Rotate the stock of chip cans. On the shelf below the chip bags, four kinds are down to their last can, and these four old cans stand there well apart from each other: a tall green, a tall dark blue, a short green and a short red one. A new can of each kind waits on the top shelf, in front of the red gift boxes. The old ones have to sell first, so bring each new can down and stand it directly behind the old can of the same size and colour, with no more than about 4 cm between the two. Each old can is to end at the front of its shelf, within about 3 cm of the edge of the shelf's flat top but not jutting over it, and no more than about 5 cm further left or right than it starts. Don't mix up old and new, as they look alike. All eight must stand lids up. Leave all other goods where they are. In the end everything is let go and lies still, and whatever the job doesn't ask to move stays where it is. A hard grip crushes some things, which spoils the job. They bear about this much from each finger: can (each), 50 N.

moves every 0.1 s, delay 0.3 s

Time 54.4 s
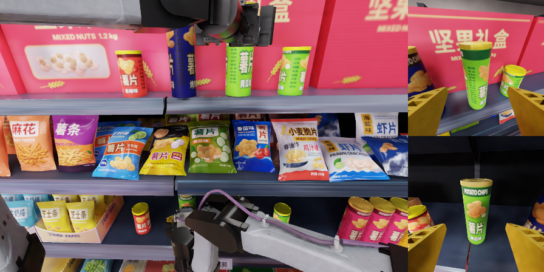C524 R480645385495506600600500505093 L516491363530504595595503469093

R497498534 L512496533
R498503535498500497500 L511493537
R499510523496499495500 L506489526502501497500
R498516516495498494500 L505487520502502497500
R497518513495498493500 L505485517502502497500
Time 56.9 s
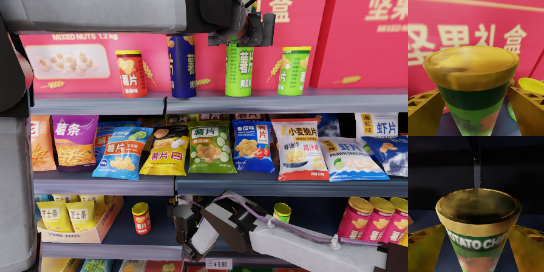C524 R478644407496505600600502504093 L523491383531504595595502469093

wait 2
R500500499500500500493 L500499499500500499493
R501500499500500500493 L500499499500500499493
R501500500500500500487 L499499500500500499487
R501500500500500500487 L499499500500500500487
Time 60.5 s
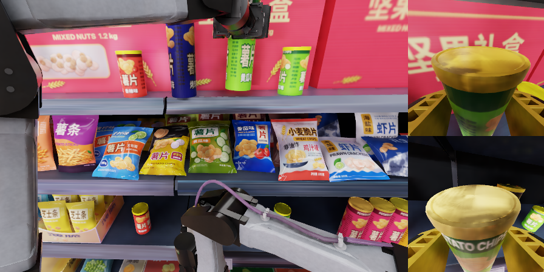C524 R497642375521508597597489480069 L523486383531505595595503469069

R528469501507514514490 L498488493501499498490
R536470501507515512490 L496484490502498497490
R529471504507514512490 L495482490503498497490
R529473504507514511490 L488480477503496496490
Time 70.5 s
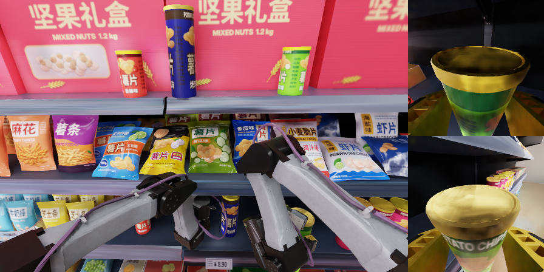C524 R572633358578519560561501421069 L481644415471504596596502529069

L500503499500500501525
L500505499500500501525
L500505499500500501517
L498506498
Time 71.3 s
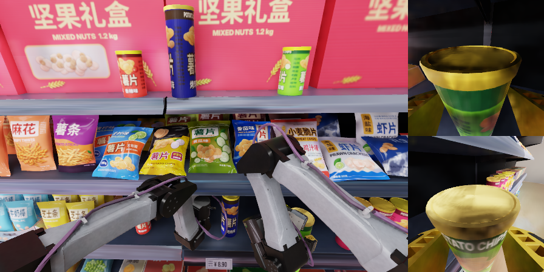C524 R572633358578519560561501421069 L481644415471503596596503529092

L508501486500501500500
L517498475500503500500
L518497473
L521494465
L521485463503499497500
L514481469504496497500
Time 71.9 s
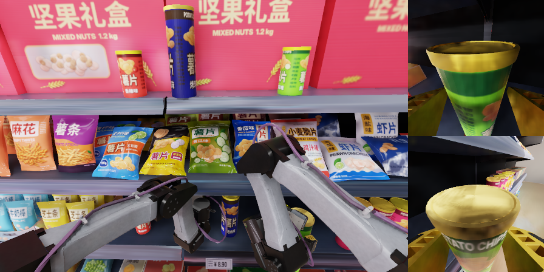C524 R572633358578519560561501421069 L482647412472505596596505528092

L500481479503496495500
L486482487502496494500
L475488488497498493500
L470492491495500491500
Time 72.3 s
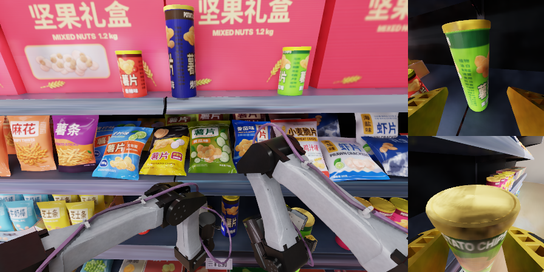C524 R572633358578519560561501421069 L486651399476508597597510523092

L477489497497502490500
L479488502497503489500
L479488504495504489500
L474489503493505489500
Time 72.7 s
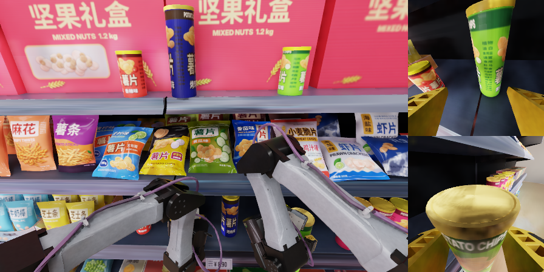C524 R572633358578519560561501421069 L476655392475516595596514523092

L482486507496504489500
L483486507496504489500
L482487506495504489500
L476486504493504489500
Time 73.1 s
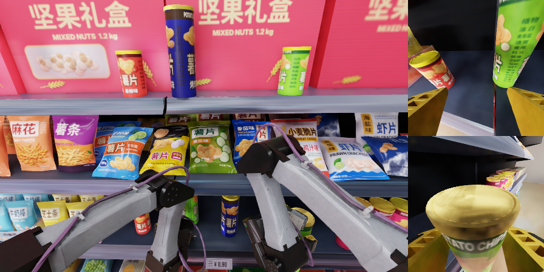C524 R572633358578519560561501421069 L463658388477529593597514520092

L479485507495503490500
L480487505495503490500
L480489503494504491500
L477490502493504491500
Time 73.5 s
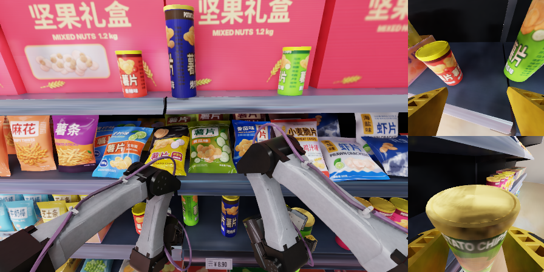C524 R572633358578519560561501421069 L453660386480541589598511517092

L479488503494503493500
L484490504495504494500
L490492503496505496500
L491494503496505497500
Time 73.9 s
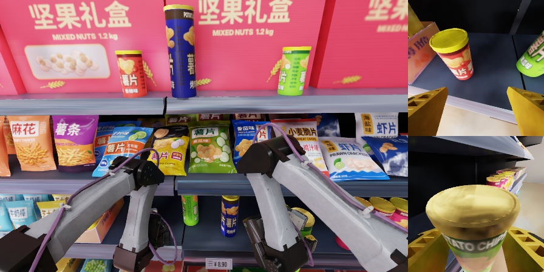C524 R572633358578519560561501421069 L442662384483551584598506516092

L490494502496504497500
L491493502497503498500
L494493502497503499500
L496492502498503499500
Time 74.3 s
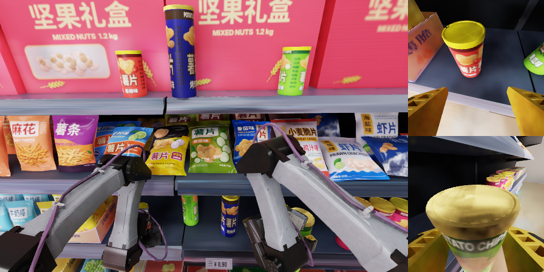C524 R572633358578519560561501421069 L436663383487556582599502514092

L497493502498502499500
L495493502497502499500
L495493502497501499500
L496493502
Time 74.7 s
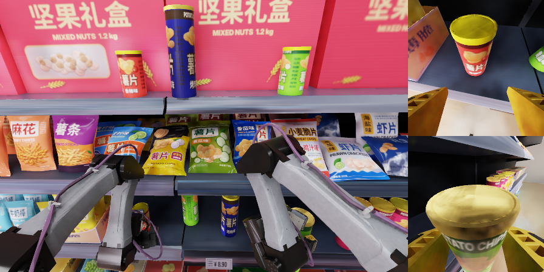C524 R572633358578519560561501421069 L432664383488558581599502513092

L499491503
L501489504
L501489504
L501489504
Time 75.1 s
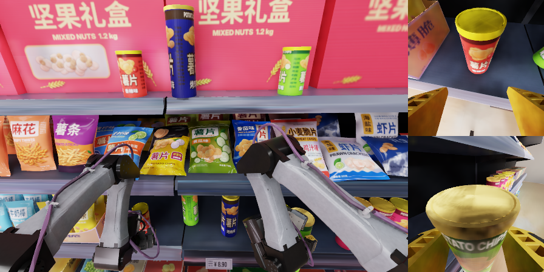C524 R572633358578519560561501421069 L430665382489560579599501513092

L501489506
L500491506
L500496503
hold
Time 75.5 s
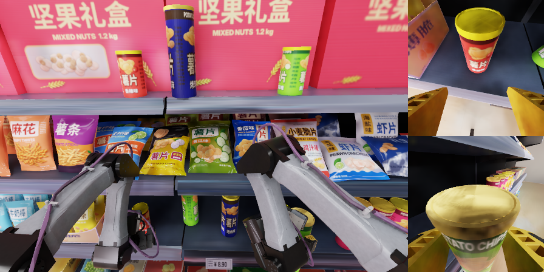C524 R572633358578519560561501421069 L430664382490561579599501512092

L500502497
L500502498
hold
hold
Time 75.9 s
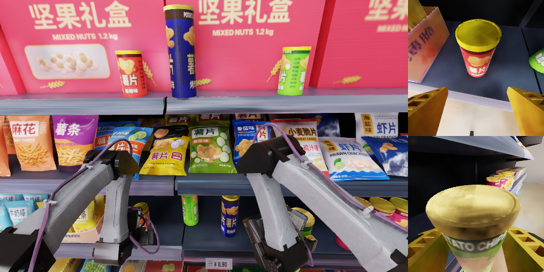C524 R572633358578519560561501421069 L431662383490560579599501512092

hold
L499500512502501500500
L499500524504501501500
L497500534506501501500
L497500537506501501500
L498503524503501501500
L498507516501501501500
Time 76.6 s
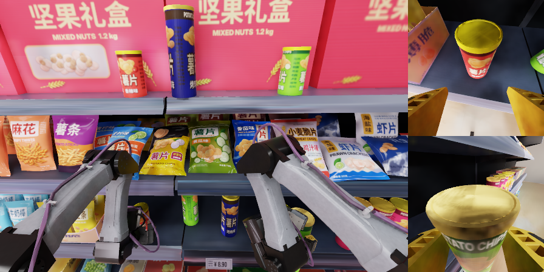C524 R572633358578519560561501421069 L430662386490559580599501512092

L498509512
L498508514501501500500
L497509511
L498510506500500500500
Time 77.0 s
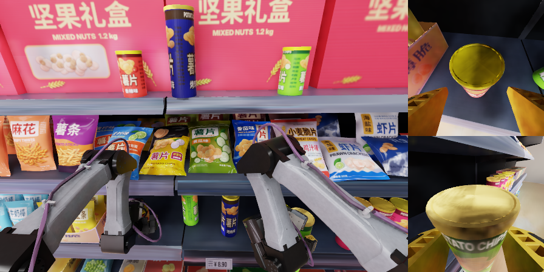C524 R572633358578519560561501421069 L429661396490553584599501511092

L499512502
L500513501499500501500
L499513502
L499514502500500501500
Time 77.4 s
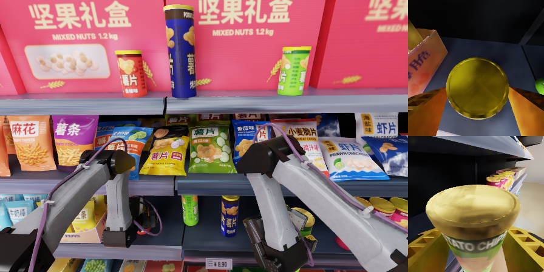C524 R572633358578519560561501421069 L429660402490551585599500512092

L499515499
L498516495
L498516492
L498516492
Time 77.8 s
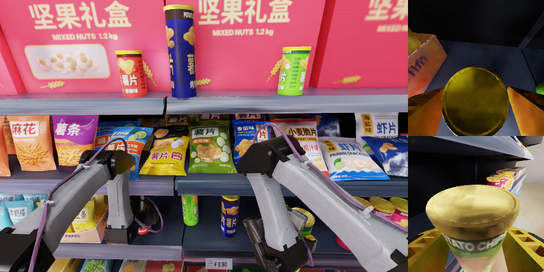C524 R572633358578519560561501421069 L429659405490549587599500511092

L498516492
L498516492
L499513493
L499507496
hold
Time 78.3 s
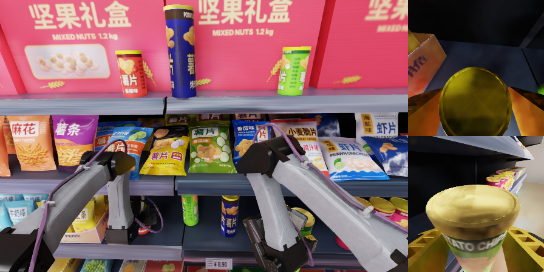C524 R572633358578519560561501421069 L429660405490549586599501511092

L500498503
hold
hold
hold
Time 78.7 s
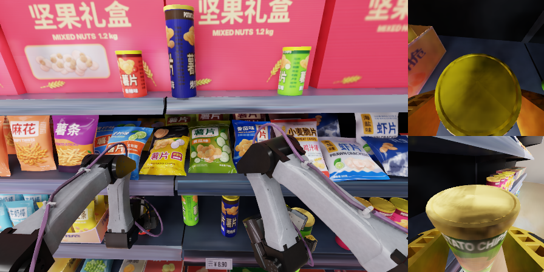C524 R572633358578519560561501421069 L428663403490551585599501511092

hold
L500499500500500500493
L500499500500500500493
L500500500500500500487
L500499500500500500487
L500499500500500500487
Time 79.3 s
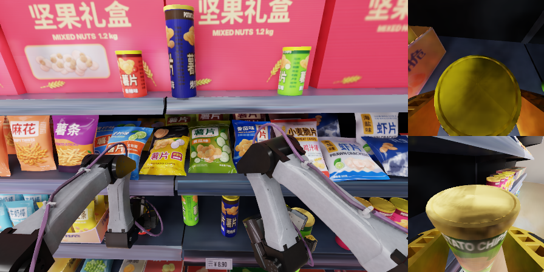C524 R572633358578519560561501421069 L428663404490551586599501511088

L500499500500500500487
L500499500500500500487
L500500500500500500487
L500500500500500500487
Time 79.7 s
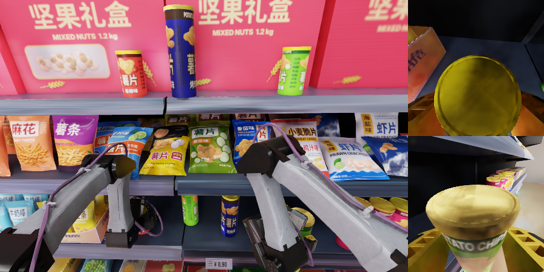C524 R572633358578519560561501421069 L428663404490551586599501511070

L500500500500500500493
L501500500500500500493
L500500500500500500493
hold
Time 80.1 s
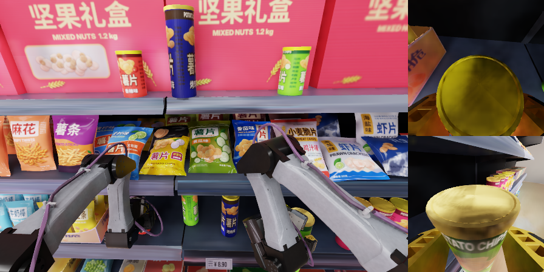C524 R572633358578519560561501421069 L428663404490551586599501511063

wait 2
L500492500
L500485500
L502481497
L504477498
L510477495504501500490
L516476493507502500490
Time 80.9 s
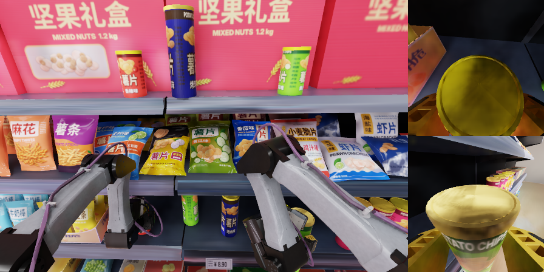C524 R572633358578519560561501421069 L428663402490552585599501511063

L523474487508501500490
L531472484509501500490
L528471489510500500490
L528470497510499498490
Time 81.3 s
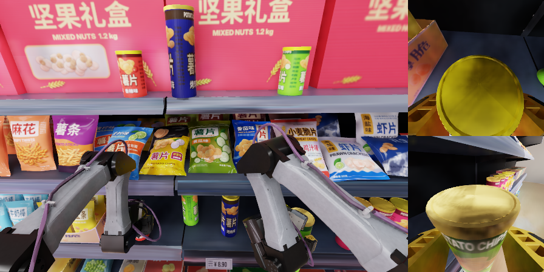C524 R572633358578519560561501421069 L429663395490555583599502510063

L527468503511497498490
L533469506511497497490
L542469509511498497490
L545468512511497496490
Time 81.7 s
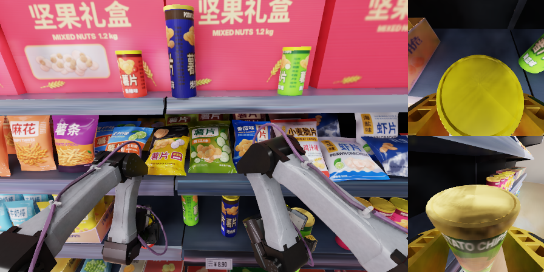C524 R572633358578519560561501421069 L439662387494556583600504505063

L534469514510496496490
L533474516508495496490
L535480516506495497490
L541485517505495497490
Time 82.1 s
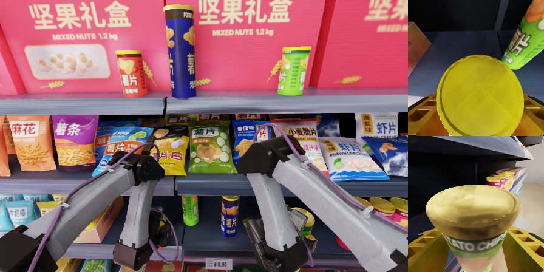C524 R572633358578519560561501421069 L452660384497554584600504500063

L537484515505496497490
L537486519504496497490
L532487521503495498490
L532487524503495498490
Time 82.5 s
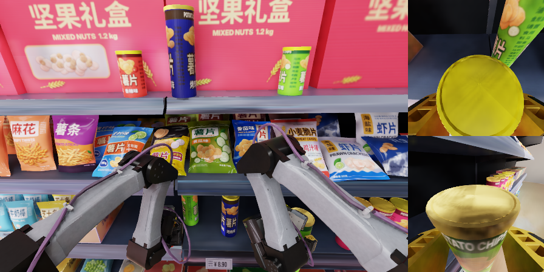C524 R572633358578519560561501421069 L463659385499552585600504499063

L530487521502496498490
L527487516502496498490
L520490514502496498490
L515491514503495498490
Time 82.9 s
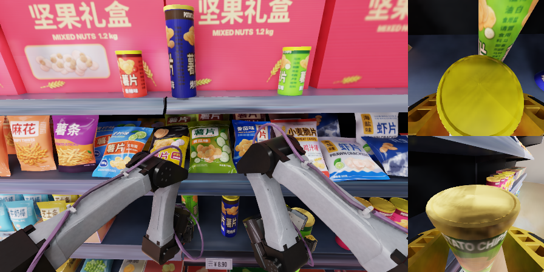C524 R572633358578519560561501421069 L472661388499552585600503499063

L511491513503496498490
L508495509503496498490
L505499505503496499490
L504501503502496499490
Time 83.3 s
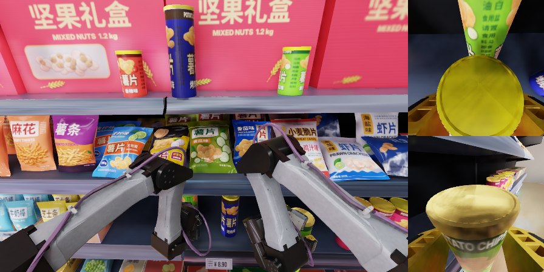C524 R572633358578519560561501421069 L477661391499553585600503499063

L502505501502496499490
L500508498501497500490
L499508497501497500490
L500504497501497500490
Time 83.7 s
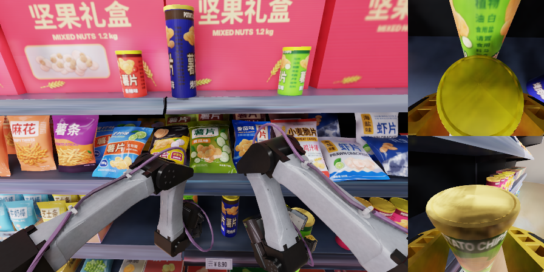C524 R572633358578519560561501421069 L479661393500551586600501500063

L501500499502497500490
L501500499502497500490
L501500499502497500490
L501502499502497500531
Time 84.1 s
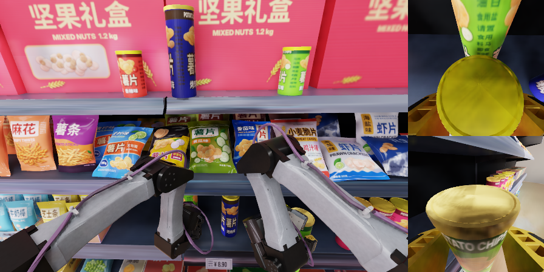C524 R572633358578519560561501421069 L479663393499552585600502500063

L501504499501497500531
L500504499500498500521
L498503499
L498503498
L498503498
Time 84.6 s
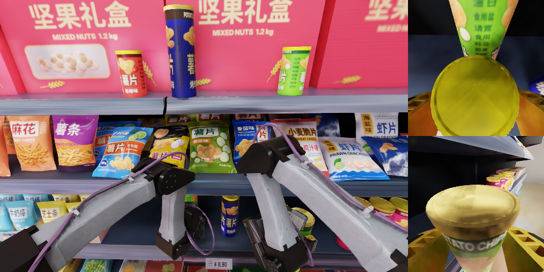C524 R572633358578519560561501421069 L479663393498550586600502501092

L498501486
L499499475
L499501461
L502498457
L503493468504499496500
